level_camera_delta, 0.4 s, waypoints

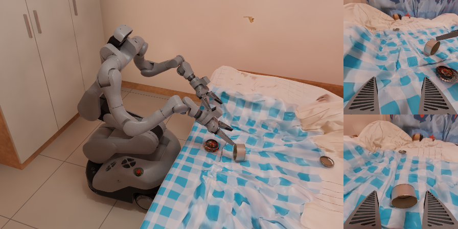R 345 1120 1413, 81 58 -8, -9 0 -100, 119. L 294 1135 1746, 63 60 -48, -61 0 -80, 119. Base. Camera 1274, 0 56 83, 100 0 0

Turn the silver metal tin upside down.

R500500500 L500500500500500500500 B506500500
